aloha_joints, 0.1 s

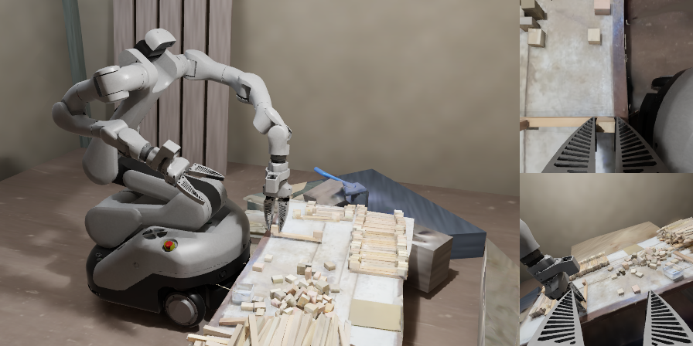R joints -123 15 14 -167 22 -31 10, 340 -268 224, 92 1 -40, -12 -94 -31, 119. L joints -28 -2 99 -60 -36 58 -47, 511 -109 42, 1 -15 -99, -100 -6 0, 31. Camera 1011 -1675 849, -32 88 -34, 94 34 0
[-0.493, -0.031, 1.735, -1.043, -0.632, 1.015, -0.814, 0.26, -2.146, 0.254, 0.237, -2.910, 0.388, -0.534, 0.177, 0.99]

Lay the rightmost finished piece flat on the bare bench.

[-0.477, -0.042, 1.743, -1.018, -0.624, 1.001, -0.810, 0.17, -2.146, 0.254, 0.237, -2.910, 0.388, -0.534, 0.177, 0.99]
